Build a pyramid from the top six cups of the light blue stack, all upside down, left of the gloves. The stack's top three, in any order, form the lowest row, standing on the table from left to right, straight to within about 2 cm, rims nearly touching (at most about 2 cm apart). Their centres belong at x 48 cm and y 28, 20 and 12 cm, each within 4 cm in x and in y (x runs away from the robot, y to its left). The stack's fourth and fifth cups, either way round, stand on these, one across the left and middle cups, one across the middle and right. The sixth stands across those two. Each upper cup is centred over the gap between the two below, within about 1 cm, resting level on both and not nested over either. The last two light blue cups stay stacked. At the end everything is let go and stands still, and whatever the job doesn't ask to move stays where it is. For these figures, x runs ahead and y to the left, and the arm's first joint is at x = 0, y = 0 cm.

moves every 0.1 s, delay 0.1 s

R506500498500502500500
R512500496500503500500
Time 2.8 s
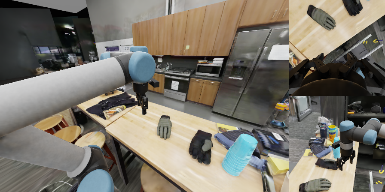C526 R492577361498600498531498405085

R530501491500507500500
R546501486500511500500
R567502479500516500500
R584502474500519499500
R596502470500523499500
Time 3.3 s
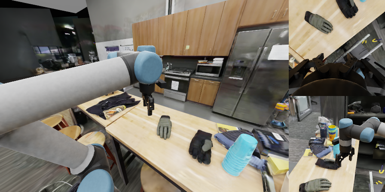C526 R503577358498600498523498403085

R603503467500526499500
R607503465500529499500
R608503464500530499500
R609503464500531499500
R610503464500531499500
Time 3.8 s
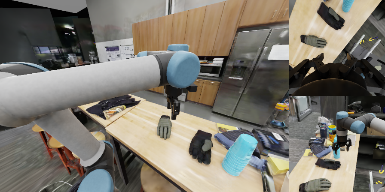C526 R533578350499600499496498400085

R610504464500531499500
R610505464500530500500
R610506464501527500500
R609508464501525500500
R606511465501521500500
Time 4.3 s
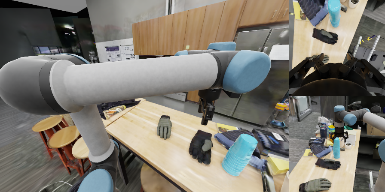C526 R566578340500600499465499406085

R603514466500517500500
R591516471500512500500
R579518474500508500500
R560516480500504500500
R545514485
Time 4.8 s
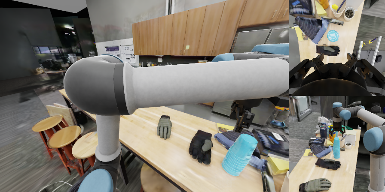C526 R596581331500600499450500413085

R528511490
R517508494
R509505497
R504504498
R502503499
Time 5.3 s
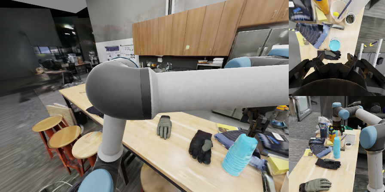C526 R604584328500600499449500414085

R501502499
R501502499
hold
hold
hold
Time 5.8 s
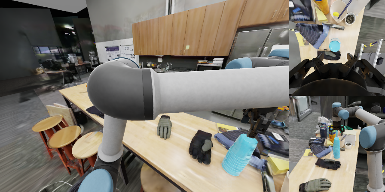C526 R605585328500600499449500414085

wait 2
R502505500
R504510499
R510524497
R515537495
R515546495
R513550495
R508545497
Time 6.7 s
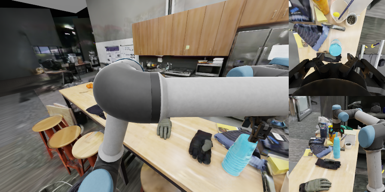C526 R608592327500600499449500414085

R504538498
R502529499
R500522499
R499514500500500500460
R499508500500500500460
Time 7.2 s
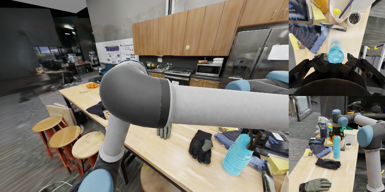C526 R610602326500600499449500414085

R499504500500500500460
R499503500500500501460
R499502500500500501460
R498502500500500501460
R499502500500500501460
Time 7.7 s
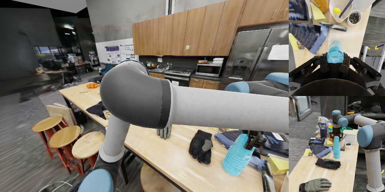C526 R610603326500600499449500414052

R499502500500500500460
R499502500500500500460
R499502500
R499495500
R499489500
R498469500
R499450500
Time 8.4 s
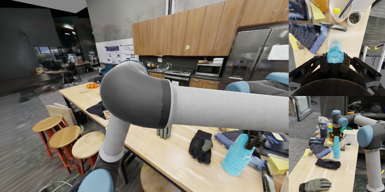C526 R610602326500600499449500414052

R499431500
R499417500
R492420505
R485426509
R467443521
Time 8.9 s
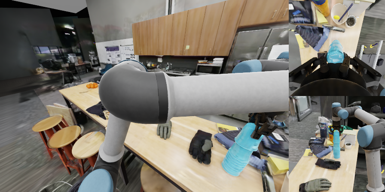C526 R610584326499600499449499414052

R451458533
R433478545
R420494553
R412509558
R408518561
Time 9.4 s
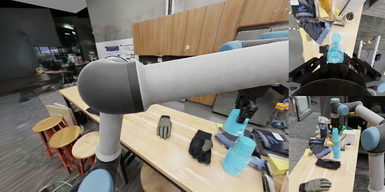C526 R595573336500600499449499414052

R406524562
R405526563
R404528562
R404529562
R404529562
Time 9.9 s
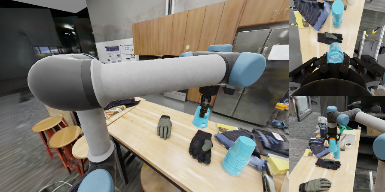C526 R570580353500600499449499414052

R404529562
R404529562
R404529561
R404530561
R404530561
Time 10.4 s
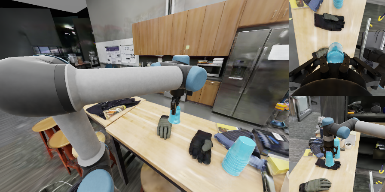C526 R539590374500600499449499414052

R404530561
R404530561
R404529561
R404529560
R404530560
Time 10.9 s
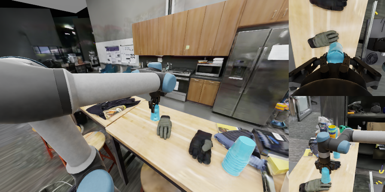C526 R511598392500600499449499414052

R405531560
R405532561
R405533561
R406537560
R407539560
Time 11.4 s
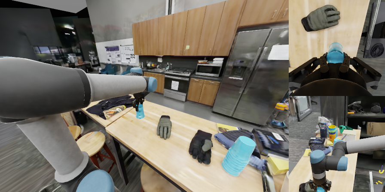C526 R482608410500600499449499414052

R414547555
R421554551
R440557539
R456558528
R473550517
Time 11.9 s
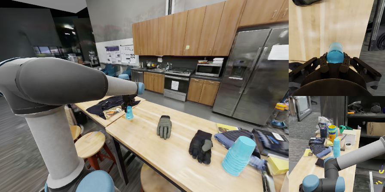C526 R458622426500600499449499414052

R484543509
R491532503
R495524501
R497516499
R498510499
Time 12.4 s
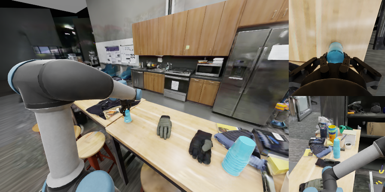C526 R453633429500600500449500414052

R499506499
R499503499
R499502498
R499502498
R499501498
hold
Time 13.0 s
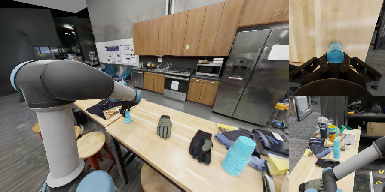C526 R453636429500600499449500414052

hold
hold
hold
R500499501500500500533
R500498501500500500533
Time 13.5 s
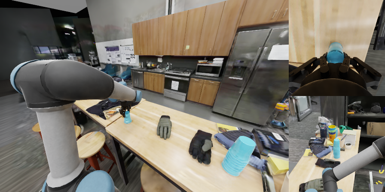C526 R453636429500600499449499414052

R500497501500500500533
R500496501500500500533
R500489501500500500525
R500483501501500500510
R504467499
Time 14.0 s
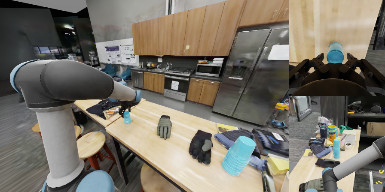C526 R452636429500600499449499414084

R508453497
R525445485
R541441475
R560447461
R575455451
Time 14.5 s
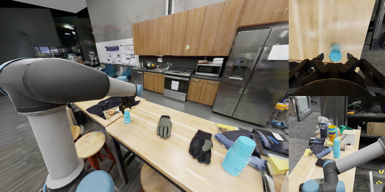C526 R457623426500600499449499414084

R585464444
R590471439
R593476436
R594479435
R595481434
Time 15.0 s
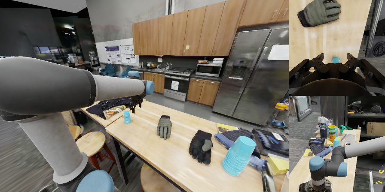C526 R483612410500600500449500414084

R595481433
R595482433
R595482433
R595482433
R595481434
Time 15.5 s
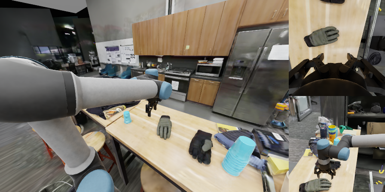C526 R512606391500600499449500414084

R596480434
R596479434
R596479434
R597480434
R597480434
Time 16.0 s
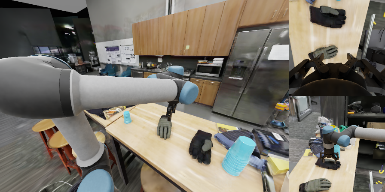C526 R538601373500600500449500414084

R597481434
R597481434
R598482433
R598482433
R598483433
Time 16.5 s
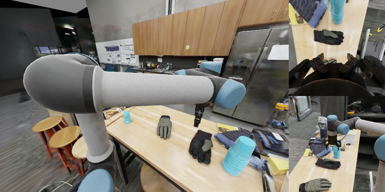C526 R570595352500600500449500414084

R596486434
R594490436
R583498443
R573505450
R553512463
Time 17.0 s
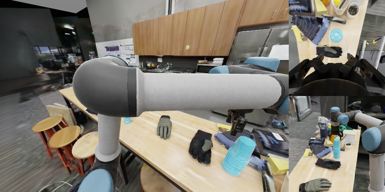C526 R596591336500600500449500414084

R537516474
R523514484
R513510491
R508506495
R505503498
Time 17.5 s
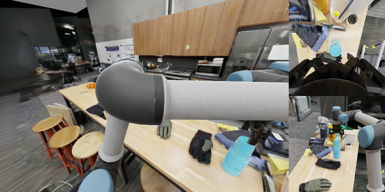C526 R609594327500600500449500414084

R504502499
R503501499
R502501499
hold
hold
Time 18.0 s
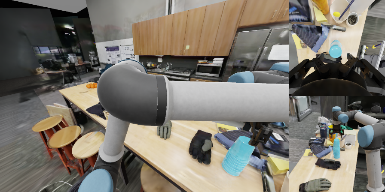C526 R610595326500600500449500414084

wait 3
R500506500
R501512500
R501524500
R501535499
R500537499
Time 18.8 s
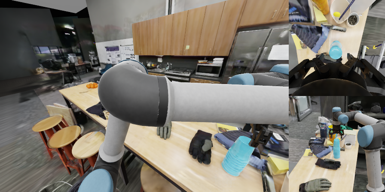C526 R610596326501600500449500414084

R500536500
R499529500
R499522500
R498514500499500501460
R498508500499500501460
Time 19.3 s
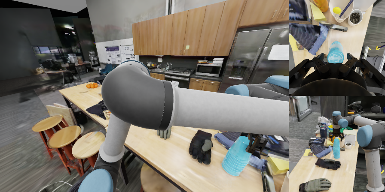C526 R611606326501600500449500414084

R498505500499500501460
R498503500500500501460
R498503501500500501460
R498503501500500501460
R498502501500500501460
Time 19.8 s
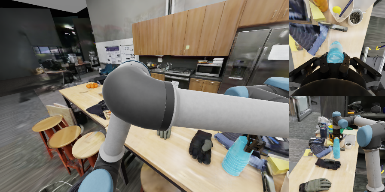C526 R611607326500600499449500414052

R498502501500500501460
R498502501500500501460
R498502501
R498495501
R498488501
R498468501
R499448501
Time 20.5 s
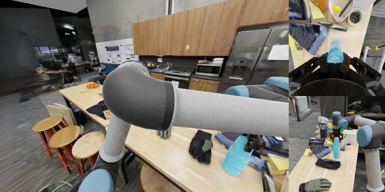C526 R611606326500600499449499414052

R499429501
R499416501
R491419506
R482427512
R462446525
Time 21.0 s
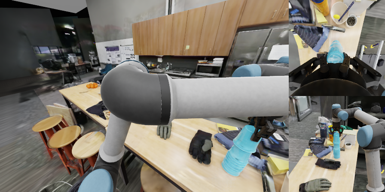C526 R610587326499600499449499414052

R445462537
R428483548
R416499556
R409513561
R405521563
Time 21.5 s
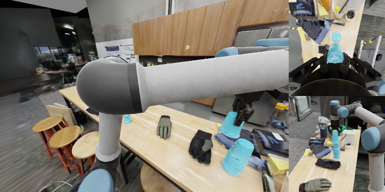C526 R594578337499600499449499414052

R403526564
R402529564
R402530564
R402531564
R402531564
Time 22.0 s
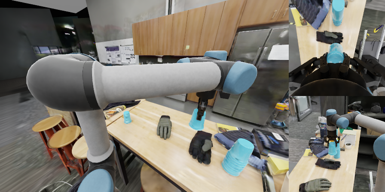C526 R566586356499600499449499414052

R402532564
R402532563
R402532563
R402531563
R402531563
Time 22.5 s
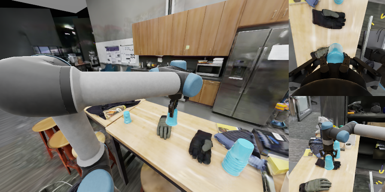C526 R537596376499600499449499414052

R402531563
R402531563
R402532563
R402533563
R403537562
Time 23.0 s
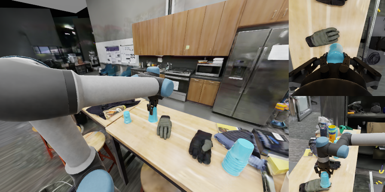C526 R508605395500600499449499414052

R404540561
R410549557
R416556552
R435561540
R451563529
